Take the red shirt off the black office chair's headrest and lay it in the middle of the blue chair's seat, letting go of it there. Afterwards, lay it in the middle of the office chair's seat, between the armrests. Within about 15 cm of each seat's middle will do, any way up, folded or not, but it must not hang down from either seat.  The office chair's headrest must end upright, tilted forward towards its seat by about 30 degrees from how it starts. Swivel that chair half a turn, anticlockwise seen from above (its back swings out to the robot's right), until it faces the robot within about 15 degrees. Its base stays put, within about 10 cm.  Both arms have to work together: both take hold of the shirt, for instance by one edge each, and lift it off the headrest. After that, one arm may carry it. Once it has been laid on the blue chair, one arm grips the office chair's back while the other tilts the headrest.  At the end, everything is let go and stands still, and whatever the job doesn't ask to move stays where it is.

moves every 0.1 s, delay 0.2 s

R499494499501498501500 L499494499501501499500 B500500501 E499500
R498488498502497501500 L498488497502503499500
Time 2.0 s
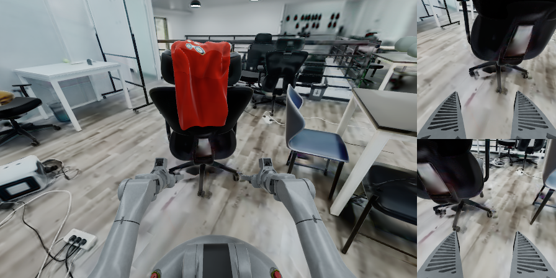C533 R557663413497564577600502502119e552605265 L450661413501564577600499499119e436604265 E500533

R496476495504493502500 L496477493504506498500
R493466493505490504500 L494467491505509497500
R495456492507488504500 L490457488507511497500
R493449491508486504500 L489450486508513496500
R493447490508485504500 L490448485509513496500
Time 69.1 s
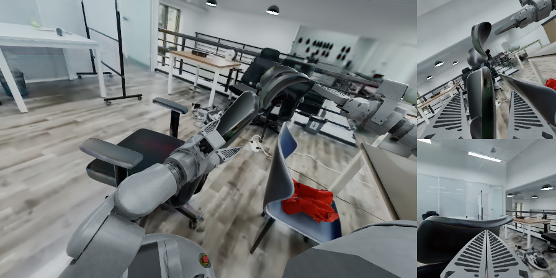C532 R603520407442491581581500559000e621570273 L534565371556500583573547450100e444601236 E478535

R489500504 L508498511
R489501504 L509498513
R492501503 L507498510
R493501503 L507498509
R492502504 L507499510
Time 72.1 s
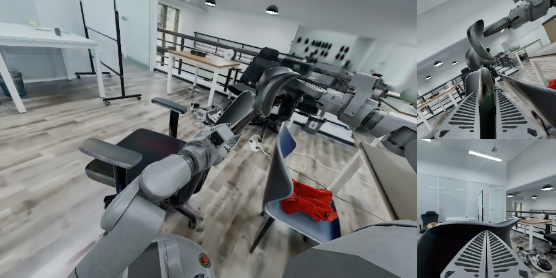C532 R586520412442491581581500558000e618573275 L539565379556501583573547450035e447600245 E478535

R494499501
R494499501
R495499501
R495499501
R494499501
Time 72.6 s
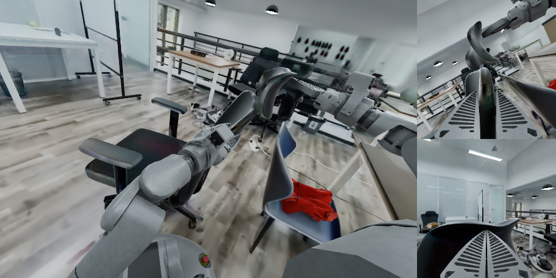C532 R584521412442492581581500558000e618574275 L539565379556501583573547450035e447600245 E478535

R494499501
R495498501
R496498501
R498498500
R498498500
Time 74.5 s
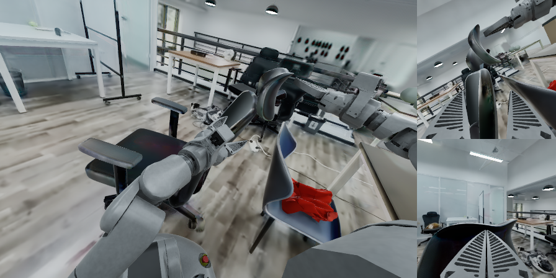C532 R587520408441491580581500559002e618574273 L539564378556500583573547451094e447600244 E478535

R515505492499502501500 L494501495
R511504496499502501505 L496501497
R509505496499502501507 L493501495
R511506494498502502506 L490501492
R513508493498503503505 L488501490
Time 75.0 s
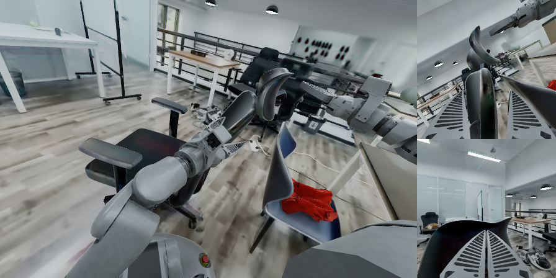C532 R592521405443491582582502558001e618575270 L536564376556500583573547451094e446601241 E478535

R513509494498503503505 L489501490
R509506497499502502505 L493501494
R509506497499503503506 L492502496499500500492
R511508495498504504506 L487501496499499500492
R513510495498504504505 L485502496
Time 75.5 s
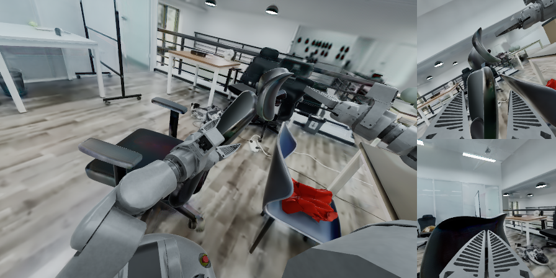C532 R596524402446490584583507555003e616577266 L532564372556500583573547450091e443601236 E478535

R513511495498504504500 L486502496498499500500
R510508496498503503500 L490501496
R510508496498503503505 L489501499499499499486
R511509496498504503505 L487502501498499499486
R512510495498504503500 L486502501498499499495
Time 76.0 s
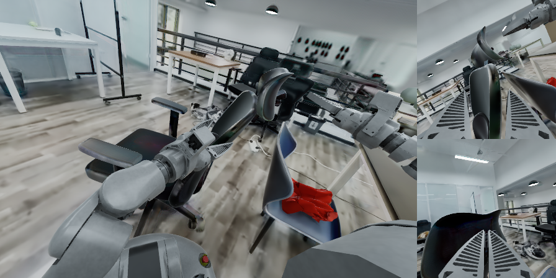C532 R601528400451490586585514550007e614580262 L525565371554502584575545451078e441601233 E478535

R512509495498504504500 L485502502
R511509496498504504500 L487502501498499500500
R511509496498504503506 L488500501498499500486
R512509495498504503506 L485501503498498499486
R512509495498504504500 L485501503498498499493
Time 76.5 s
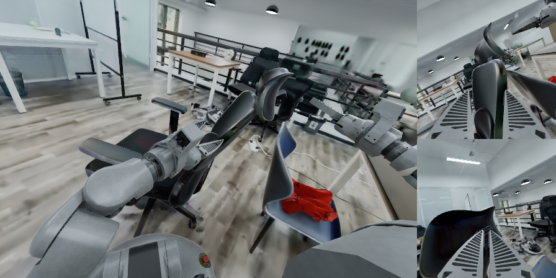C532 R605532398456490589587521545011e611583259 L518565371553504585576543451064e439601231 E478535

R512510495497504504500e492507497 L486502502
R511509495498504503500 L486501502498499500500
R510507495499503503505 L487501502498499500487
R512508495498504504505 L486500503498499499487
R513508496498504504500 L485501503498498499494
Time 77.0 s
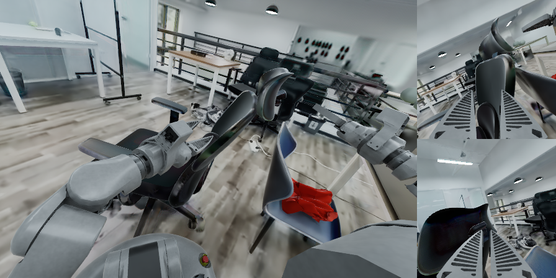C532 R609536395462491592588528539015e608586256 L511566372551506586577540451049e438601231 E478535

R511509495498504504500 L486501503
R511508495498504504500 L487501503498499499500
R511509495498503503505 L487502502498499499493
R512509495498503503505 L486501503498499499492
R512509495498504504500 L486502503498499499500
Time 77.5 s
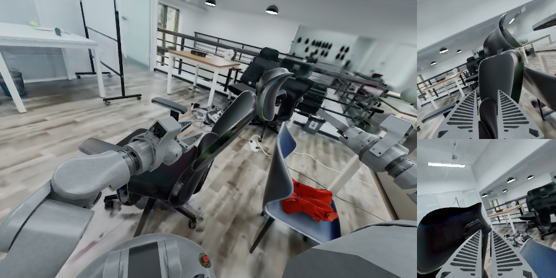C532 R614540393467491594588535534019e604588253 L504567374549508587579538452040e437601230 E478535

R512510495498504504500 L486502503498498500500
R511509495498504503500 L487502503498498500500
R511509495498504503506 L486502504
R511509495498504504506 L486502504499499499500
R512509495498504504500 L486504504498499499500
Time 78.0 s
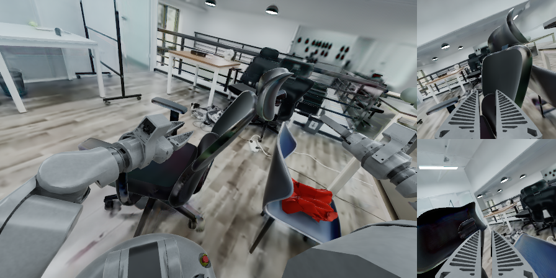C532 R618544391473493596587541528023e602589250 L497568375547511588581535453035e436600230 E478535

R512509495498504504500 L486505504498499499500
R511508495498504503500 L487505504498499499500
R511508495498503503505 L488505504498499499494
R511508494498503504505 L487505505498499499494
R513510494498504504500 L486505505498499499500
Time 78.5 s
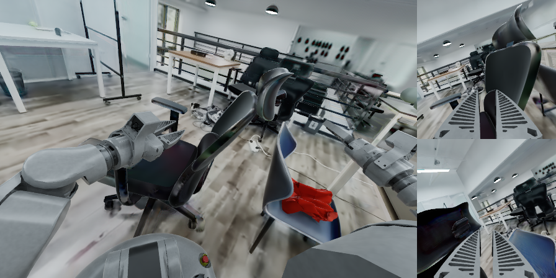C532 R623548388479494598585548521028e599591248 L489571377545513588582532453030e434600230 E478535

R512510495498504503500 L486505504498499499500
R511509495498504503500 L487505504498499499500
R511508495498504504506 L487505504498498499500
R511508495498504504506 L486505504498498499500
R511509494498504504500 L486505504498499499500
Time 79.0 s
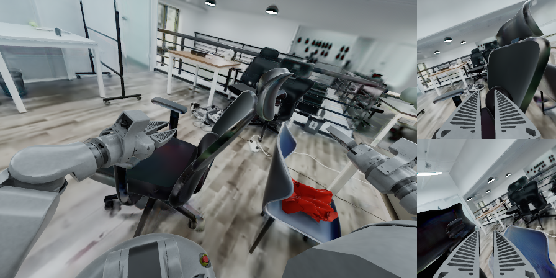C532 R628552386485497599583554515032e596592246 L482573378543515589584529454029e433600230 E478535

R511509494498504504500 L486505505498499499500
R511509495498503503500 L487505505498499499500
R511508495498503503505 L487505504498499499495
R512509494498504504505 L486505504498499499495
R512510494498504504500 L486505504497499499500
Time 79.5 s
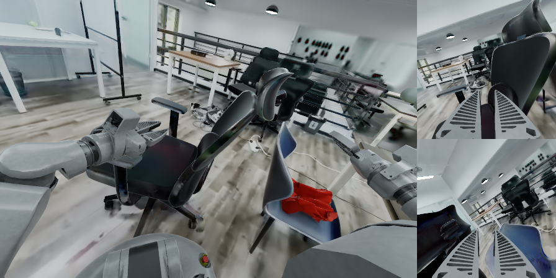C532 R631556384489499599580559509035e594593245 L476575380542517589585527455027e432599230 E478535

R511510494498504503500 L486506504497499499500
R511509495498504503500 L486505505
R511509495498504504506 L486505505498498500500
R511509494498503504506 L487504504
R511509494498503503500 L485504504498498499500
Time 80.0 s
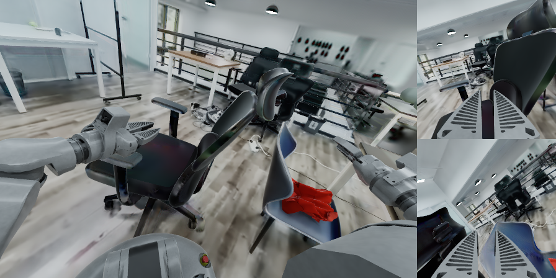C532 R636560381495502600576565503039e592594244 L469577382541520589586524455024e430599231 E478535

R512510494497504503500 L485505504
R512510494497504504500 L487505504498499499500
R511510494498504504505 L487504504498499499495
R511510494498504504505 L486504505498499499495
R511510494498504504500 L486505505
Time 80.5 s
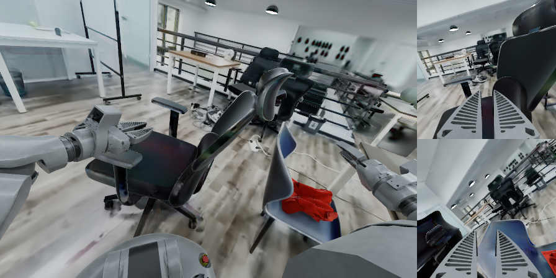C532 R641565379500506600571570496043e590594243 L462579383539522590588521457020e428598232 E478535

R511510494498504503500 L486505504498499499500
R511510494498504503500 L486504504498498499500
R509510495498504504507 L486505504
R508510495498504504507 L486505504498499499500
R508510495498504504500 L486504504498499499500
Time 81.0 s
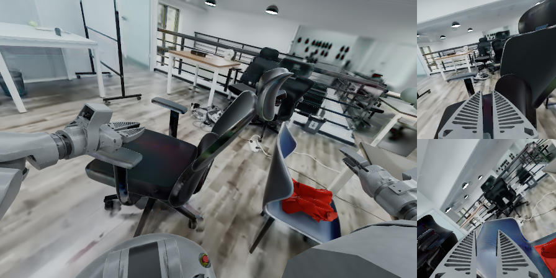C532 R644569376506509599566574489048e588595242 L455582385537524590589518458019e427597233 E478535

R508511495498504504500 L486504505498499499500
R508510495498504504500 L486505504498499499500
R506511496498504504508 L486505504498499499494
R505512496498504504508 L486505504498499499494
R504512497498504504505 L485505504498498500500
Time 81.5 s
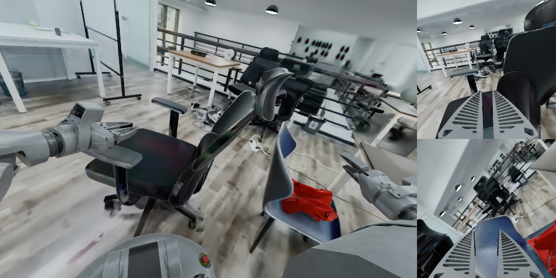C532 R647574374510513599561578483053e585596242 L449584386536526590590516459016e425596235 E478535

R504512497498504504500 L485505504498498500500
R503512497498504504500 L485504504498499499500
R503513496498504504508 L486504504498499499500
R503513496498504504508 L486504505498499499500
R503513497498504505500 L486505504498499499500
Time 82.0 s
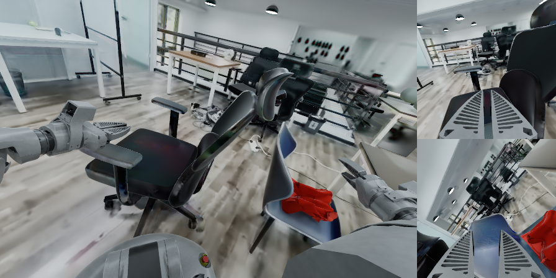C532 R648581373515518597554581476061e581597242 L441586388534529589591513461013e422595236 E478535

R503513497498504505500e490504505 L485505504498498499500
R503513497498504504500 L486505504
R502512497498504504508 L486504504498499499500
R502512496498504504508 L485503504498499499500
R503513496498504504505 L485504504498498499500
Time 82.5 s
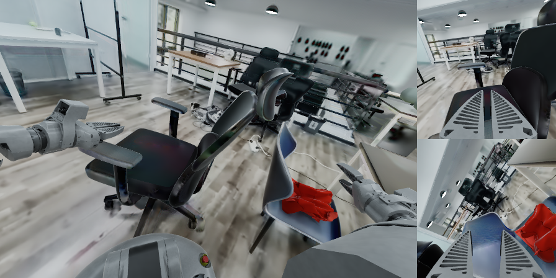C532 R649587371520523595546584470068e577598242 L434589390533531589592510462013e420594238 E478535

R503513497498504505500 L485505504
R502513497498504505500 L486504504498499499500
R503513497498504504508 L486503504498499499495
R503513496498504504508 L485503505498499499495
R502513496498504505500 L485504504498499499500
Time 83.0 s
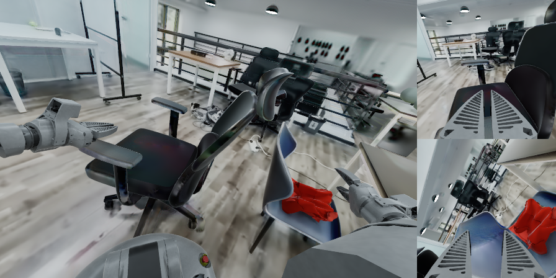C532 R649592370523528593538585465073e573599243 L428590391532533589593508464010e418592240 E478535

R502513497498504505500 L485504504498498499500
R502513497498504504500 L486504504
R502513497498504504508e495500496 L486504504498499499500
R503513496498504504508e496499495 L485504504498499499500
R504514494497504504505 L484503504498498499500
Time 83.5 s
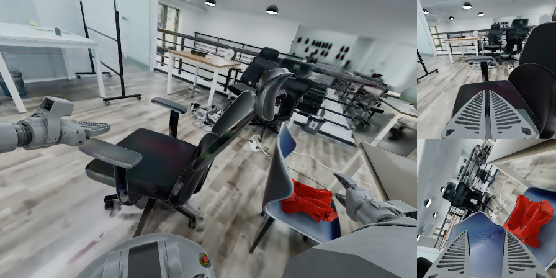C532 R650599369527533590529587460081e570600243 L421593393530536588594505466006e415590242 E478535

R503515495497504505500 L485504504
R502513496498504505500 L486504504498499499500
R502513497498504504508 L486503504
R502513497498504504508 L486503505498499499500
R503514496498504504500e497499495 L485504505
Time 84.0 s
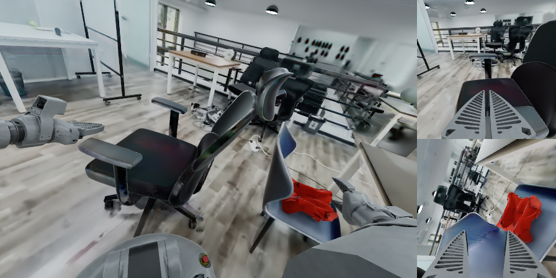C532 R651605367529539587521587455086e568600243 L414595395529538588595503467006e412588244 E478535

R503514496498504505500e499498493 L485503504498498499500
R504514493497504504500 L486503504
R503514494497504504508 L486504505498499500493
R502514495497504504508 L485505506498499500493
R502514497498504505500e500498494 L486504506
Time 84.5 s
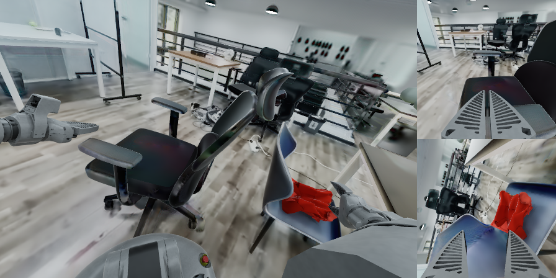C532 R652611365532544584512586450093e566600242 L408598396528541587595501470000e410585246 E478535

R502513497498504505500e503497491 L488505506499499500500
R505514493497504504500 L488505505
R504514495497504503505 L488505506499499501500
R503515497497504503505 L488505506498499501500
R503515498498504504500e505497491 L487506507
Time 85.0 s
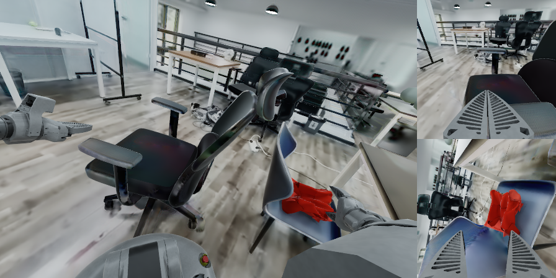C532 R652617364533549580502585447098e566599240 L401601399526542587596500471000e407583249 E478535

R503515497498503504500e509495487 L486506507499498501500
R507513494497503503500 L488506506
R504513497498503503500 L488506506498499501500
R503513500499503503500e505498494 L487507507
R503515500498503503500e508497492 L486505507499499501500
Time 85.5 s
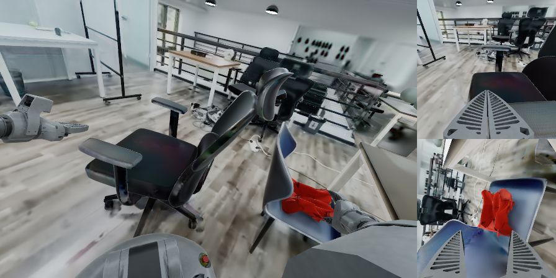C532 R653623364534554577494583445099e568598239 L396604402524545586596500473000e406580252 E478535

R507513497498503502500 L487506506499498501500
R505513498498503502500 L488506506498498501500
R503515499498503502500 L488507506
R503515501498502503500e509498496 L487507507
R504515501498502503500e512497494 L488509506498499501500
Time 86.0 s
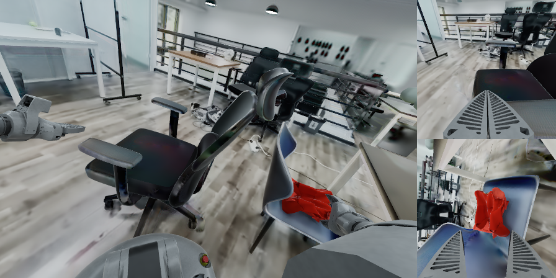C532 R654630364535557574488581443099e570598238 L390608404522547585597500475000e404577255 E478535

R508514498498503502500 L489509506
R505511499499503502500 L490505505
R503511500499502502500 L492508504499499501500
R503512501498502502500e508498498 L494511503
R503513501498502502500e510497497 L495511502
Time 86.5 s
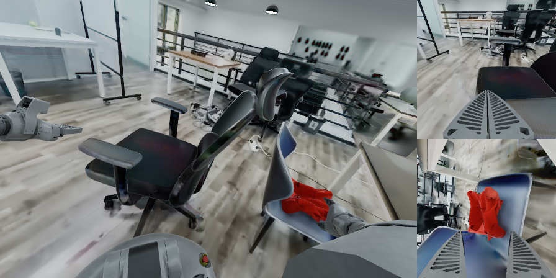C532 R655637365534561572482579442099e572598238 L385613407521550584597500476000e403574258 E478535

R506511498498502501500 L496510502499499501500
R505510499499502501500 L497509503
R503509500499502502500 L497508503
R502507501 L498508502499500500500
R502507500499502501500e507498498 L499507501
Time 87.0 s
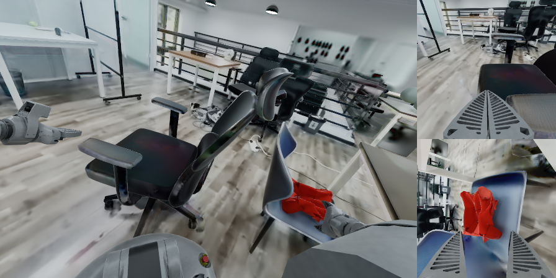C532 R656641365534563570478577441099e575597239 L384617407520551584597500477000e403573259 E478535

R502507500e508497496 L499506501
R505505498499501501500 L500506501
R503505499 L500506501
R503505498499501501500 L500506500499500501500
R503505498 L500506500
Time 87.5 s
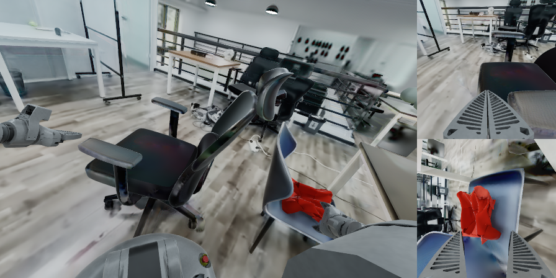C532 R656644366534564569476576440099e577597239 L383620407520551584597500477000e403573260 E478535

R503505499499502501500e507498497 L499506500
R503505500e508497496 L499506501
R504504499 L499506501
R503505498 L500505501
R502505499499501501500 L500505501
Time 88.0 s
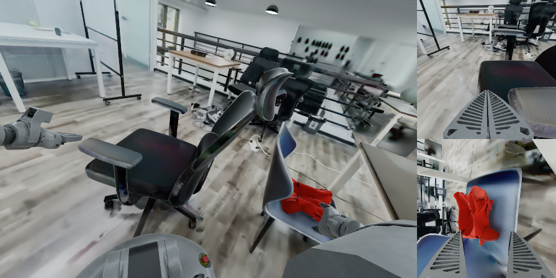C532 R657646366534565568474576440099e578597238 L383622407520552583597500477000e403573260 E478535

R502505499 L500506501
R501505500e507497498 L500506500499500500500
R501504500e506497497 L500504500
R504501497
R503501498
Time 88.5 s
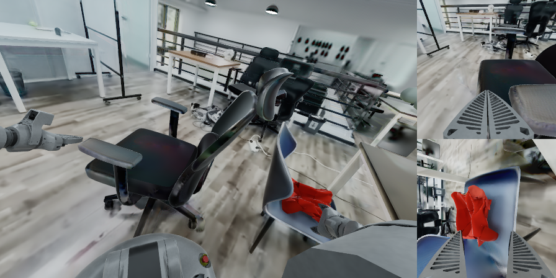C532 R657648366534566567473575440099e580596239 L383624407520552583597500477000e403573260 E478535

R502501498
R502500498
R502500499
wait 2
R504503504500502500500 L502500499
R507506508 L505500498
R503504510501501500500 L504501497
R503503511501501500500 L504502497
R504505512501502500500 L504501496499500501500
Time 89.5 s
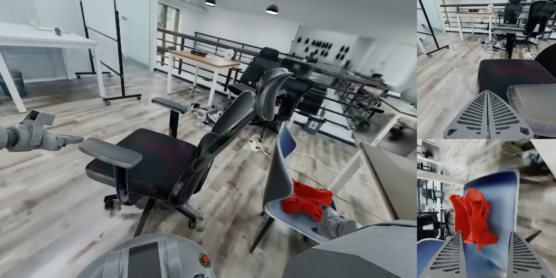C532 R659650368536566566472575440099e581597241 L385625407520553583597500476000e403574260 E478535

R506506513501502500500 L505501496
R506506514502502500500e505501510 L505501496
R506506514e505501510 L505502495
R506506513501502500500 L505501495
R504504512 L504501496
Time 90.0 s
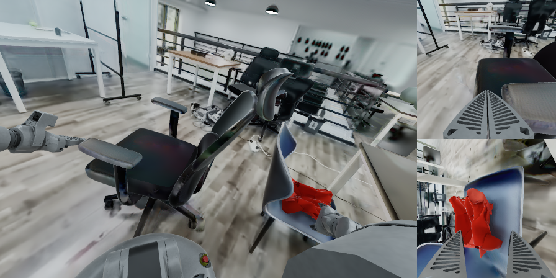C532 R663653373538565566469576443099e581598246 L388625405520554582597501476000e404576258 E478535

R504504513501502500500 L505501496
R506505513501502499500 L506501496
R505506514502502499500 L507501495
R506506514 L507501495
R506506514501502500500 L507501495
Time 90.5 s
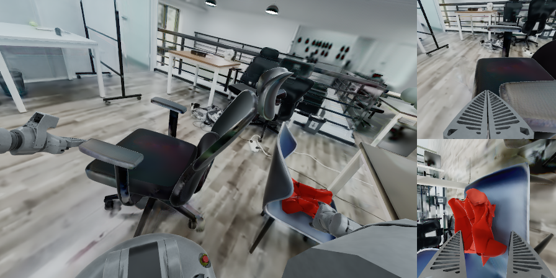C532 R666656378541563565468577445099e581599252 L389625403519554582597501477000e405578255 E478535

R505505515 L507501495
R504504513502501500500 L507501496
R505504513502502500500 L508501494
R504506513 L509501492
R505505515501502500500 L510501492
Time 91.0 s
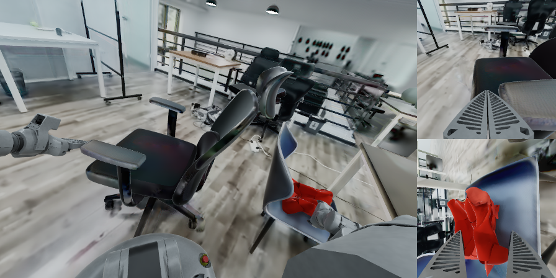C532 R669659383543562565466578448099e581600259 L392625401519554582597501477000e407580253 E478535

R506505515 L510501492
R506505515501501499500 L510501492
R506505514501502499500 L510501491
R503504511 L508501493
R503503510 L509501493500501499500
